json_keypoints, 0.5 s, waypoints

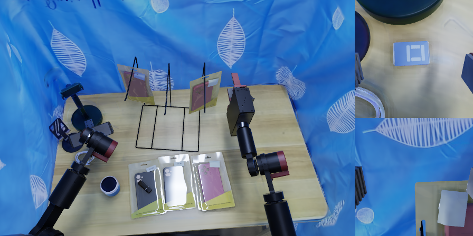R 622 -178 294, 99 11 -3, -3 1 -100, 70. L 531 321 73, 45 23 -86, 44 -90 0, 70. Camera 62 -16 1005, 51 2 -86, 4 -100 0
{"right": {"points": [502.6, -191.2, 297.8, 623.2, -178.7, 339.4, 620.5, -177.5, 249.4]}, "left": {"points": [476.6, 294.2, 176.5, 550.8, 281.3, 72.9, 511.0, 361.7, 73.3]}}

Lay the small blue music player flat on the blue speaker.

{"right": {"points": [502.7, -191.3, 297.9, 623.2, -178.6, 339.0, 620.5, -177.6, 249.9]}, "left": {"points": [481.0, 296.6, 165.8, 554.5, 287.8, 62.5, 515.4, 362.4, 62.6]}}
